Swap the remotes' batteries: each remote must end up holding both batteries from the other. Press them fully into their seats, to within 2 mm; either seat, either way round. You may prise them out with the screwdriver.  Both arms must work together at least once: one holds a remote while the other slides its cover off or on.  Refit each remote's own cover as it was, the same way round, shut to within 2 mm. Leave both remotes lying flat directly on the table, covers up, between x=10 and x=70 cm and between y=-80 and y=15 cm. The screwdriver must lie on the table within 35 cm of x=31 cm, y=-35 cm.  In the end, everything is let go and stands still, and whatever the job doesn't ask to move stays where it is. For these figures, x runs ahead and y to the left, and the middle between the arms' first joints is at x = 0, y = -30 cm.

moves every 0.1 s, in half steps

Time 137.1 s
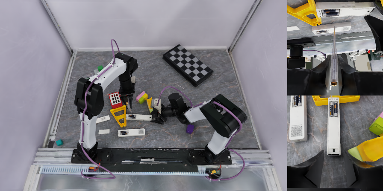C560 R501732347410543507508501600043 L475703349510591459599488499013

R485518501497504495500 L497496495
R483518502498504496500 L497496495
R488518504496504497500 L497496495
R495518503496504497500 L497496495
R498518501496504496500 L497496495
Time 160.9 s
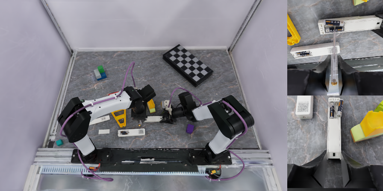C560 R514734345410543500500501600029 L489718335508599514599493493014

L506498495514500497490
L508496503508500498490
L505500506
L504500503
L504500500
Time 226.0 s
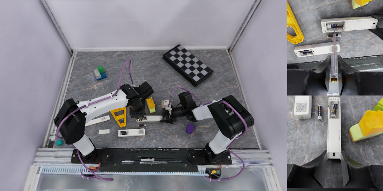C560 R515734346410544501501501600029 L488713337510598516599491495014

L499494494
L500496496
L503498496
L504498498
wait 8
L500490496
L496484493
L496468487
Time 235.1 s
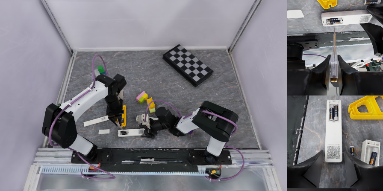C560 R488734326411545495495502600043 L463704327512597477599489504014

R502500499500498500479
R502500499500498500484
R502500499500498500490
R502500499500498500490
R502500499500498500490
R502502499
R501504497
R501504497
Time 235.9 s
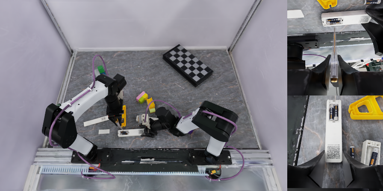C560 R488734326411545495495502600036 L463704327512597477599489504014

R501504497
R501504497
R501504497
R501504497
R502504499
R502504499
R502504499
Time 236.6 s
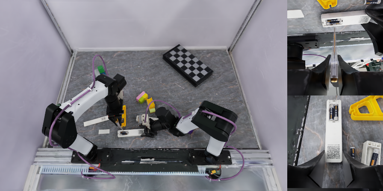C560 R487734326411544494494502600036 L463704327512597477599489504014

R502504499
R502504499
R503504501
R503504501
R503504501
R502504499 L499508498
R502504499 L498514496
R502504499 L499518494
R503504501 L498524492503500501490
R503504501 L496528488
R502504499 L497530486
R502504499 L497522490
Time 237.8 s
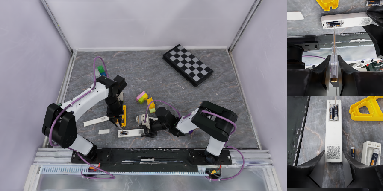C560 R487734326411544494494502600036 L463707326512597477599489504014

L499516494
R502504499 L499510494
R502504499 L498508492
R502504499 L497508490
R503504501 L496508491
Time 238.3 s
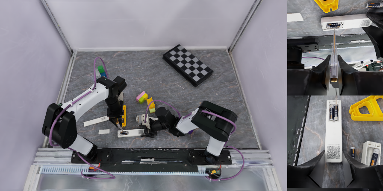C560 R487734326411544494494502600036 L463708326512597477599489505014

R503504501 L496506493
R503502501 L498502496
R502504499
hold
hold
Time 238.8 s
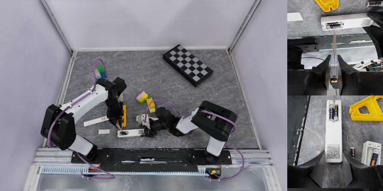C560 R487734326411544494494502600036 L463708325512597478599488504014

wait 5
L499504503497500504490
L501510502496500504490
L502514504493500504490
L504518504489500505490
L505520506487500506490
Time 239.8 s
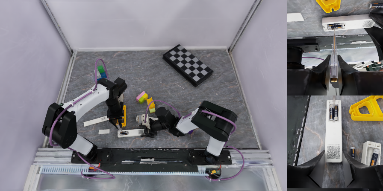C560 R487734326411544494494502600036 L463710325510597476599491505014

L506518508489500505490
L507510510493500504490
L507506510
L506506508
L506506508
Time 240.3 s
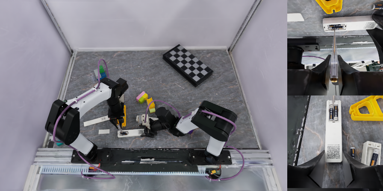C560 R487734326411544494494501600036 L463711325508596473600493505014

L504510507502500499490
L500514509506500499490
L496518506510500497490
L494520505512500496490
L493518504510500497490
L495514503508500498490
L496514504
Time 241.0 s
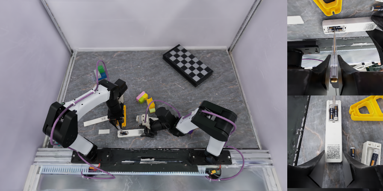C560 R487734326410544494494501600036 L462712325510597477599491505014

L496512504
L496510504
L496510504
L496510504
L497508504
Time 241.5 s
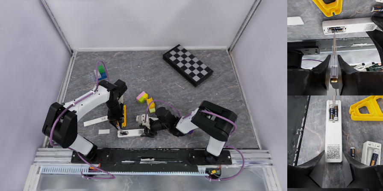C560 R487734326410544494494501600036 L462712325511597477599490505014

L497506504
L497506504
L497506504
L497504504
L497504504
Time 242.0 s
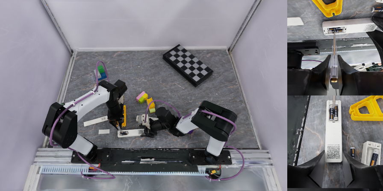C560 R487734326410544494494501600036 L462713325511597478599490505014

L497504504
L497502504
L497502504
L499502503
L499502503
L499502503
L497502504
L497502504
L499502503
L501500493512500501490
L504498480520500499490
L504498476529500499490
L505498470533500499490
L506500472531498500490
L506500472530494501490
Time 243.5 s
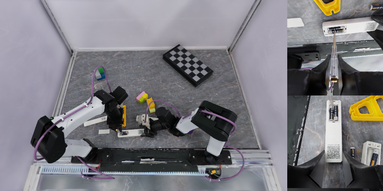C560 R487734326410544494494501600036 L462713321510599497599490500014

L505500479518494500490
L504500482515492499490
L504500482515492499490
L504500480517494498490
L503500479520496499490
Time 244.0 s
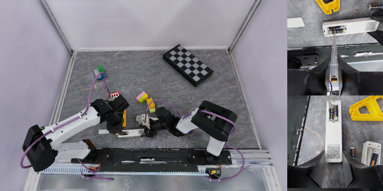C560 R487734326410544494494501600036 L463714318509599512600491499014

L503498479517494498490
L504498480517494498490
L503496483510494497490
L503496487503494496490
L502496490496494497490
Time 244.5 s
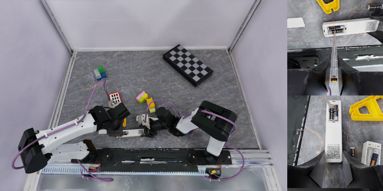C560 R487734326410544494494501600036 L463715316508597522600492498014

L503494492496496497490
L503494492
L503494492
L503494492
L503494492
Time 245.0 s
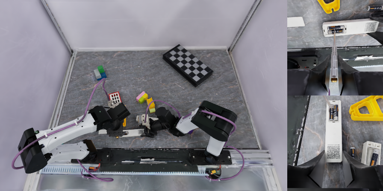C560 R487734326410544494494501600036 L463715316508597522600492500014

L501494493
L501496493
L501496493
L501496493
L501496493
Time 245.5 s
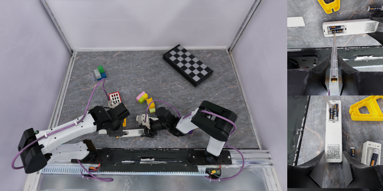C560 R487734326410544494494501600036 L463714316508597523600492500014

L501496493
L501498493
L502498495
L503498496
L502498504486502498490
L502496513474500497490
L504496521462502496490
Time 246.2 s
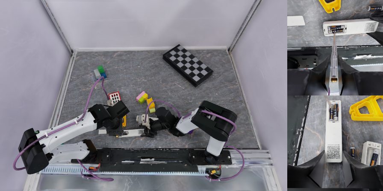C560 R487734326410544494494501600036 L462714317508598517600491503014

L504496522458504496490
L506496521459510494490
L504494521460510491490
L510496515470510493490
L515498508480510492490
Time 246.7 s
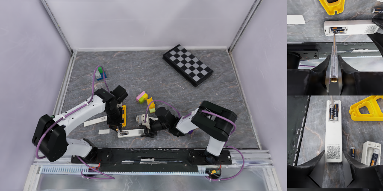C560 R487734326410544494494501600036 L462713322508599492599492507014

L521500503490510494490
L524500504494506492490
L530502505494504492490
L534502505493504490490
L533502504493504490490
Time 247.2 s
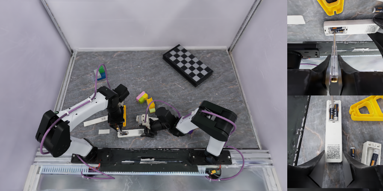C560 R487734326410544494494501600036 L463713322506599489600494505013

L530502501495502489490
L530502501496502488490
L528502502496502488490
L527502496505502488490
L526502489514502488490
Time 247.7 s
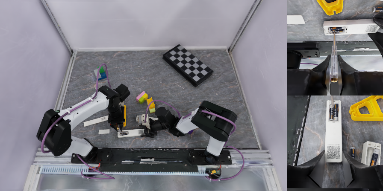C560 R487734326410544494494501600036 L463713322505599489600495504013

L523502484524502490490
L520502481529498490490
L519502488521496489490
L518504491520494490490
L512508492519494493490
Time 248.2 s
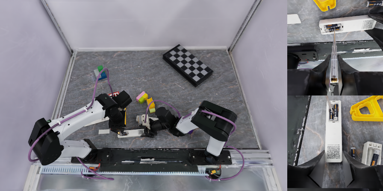C560 R487734325410544493493501600036 L465712318508600503600492500013

L505510493519494497490
L503508492521494496490
L503508492523494497490
L501508493521494498490
L501508497514494497490
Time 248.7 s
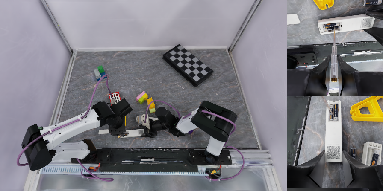C560 R487734325410544493493501600036 L465713316509599514600491498013

L499510503508492498490
L493514508506492504490
L492514511506494504490
L489514510504496504490
L488512508504496504490
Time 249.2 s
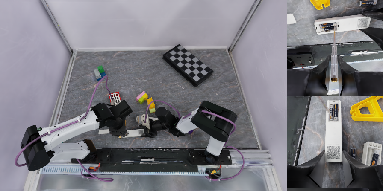C560 R487734325410544493493501600036 L467713315512598517599488499013

L489510505503498505490
L490506503
L490506503
L490504503
L490504503
L492504502
L492504502
L492504502
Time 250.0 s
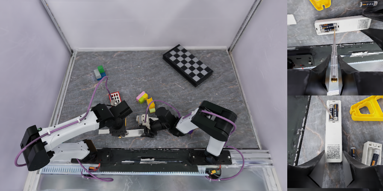C560 R487734326410544493494502600036 L467713316512598517599488500013

L492504502
L492504502
L494504501
L495504503
L495502503
L495502503
L495502503
L495502503
L495502503
L496502502
L496502502
L496502502
L496502502
L495504498508498503490
L496506496517498503490
L494510492524498504490
L494512492529496504490
L495508498521494503490
L495506503513492503490
